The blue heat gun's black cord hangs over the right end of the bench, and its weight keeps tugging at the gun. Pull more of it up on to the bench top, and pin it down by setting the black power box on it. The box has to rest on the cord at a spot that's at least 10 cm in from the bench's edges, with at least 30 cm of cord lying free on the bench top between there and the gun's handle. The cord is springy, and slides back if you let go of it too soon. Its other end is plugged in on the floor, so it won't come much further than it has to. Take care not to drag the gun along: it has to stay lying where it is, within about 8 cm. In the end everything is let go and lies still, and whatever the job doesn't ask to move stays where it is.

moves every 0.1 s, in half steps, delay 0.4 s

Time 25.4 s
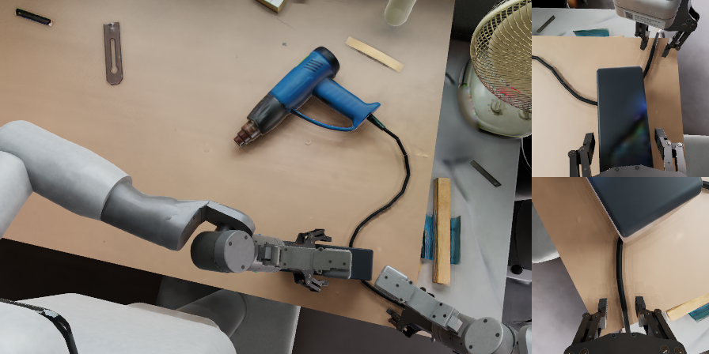C577 R554711229472595515556504583034e555613150 L520697250565576493489501401073e405640286

R500504500500500500467 L500502500500500498460
R498500500500500500479 L500500502500500500460
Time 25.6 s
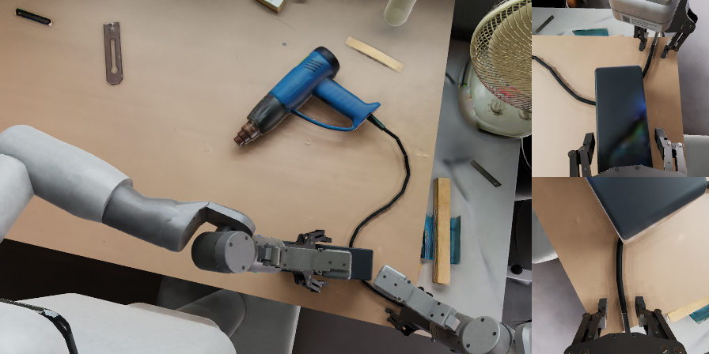C577 R554712229472595515556504583034e555613151 L520698250565576493489500401073e405641285

R498500500500500500494 L500500500498500500460
R498500500500500500495 L500500500498500500460
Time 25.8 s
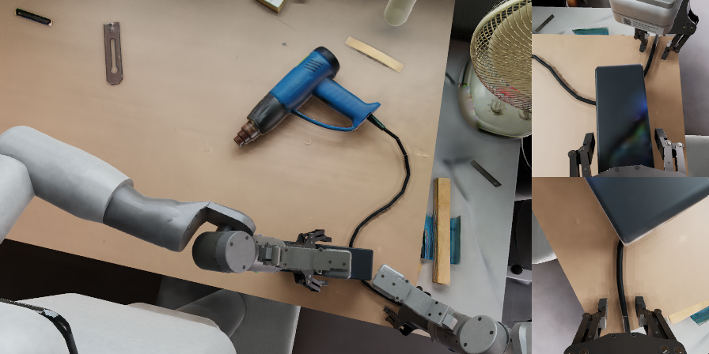C577 R553713230473595515556503583022e555613151 L520699250565576493489500401061e405641285

R498500500500500500495 L500500500500500500460
hold
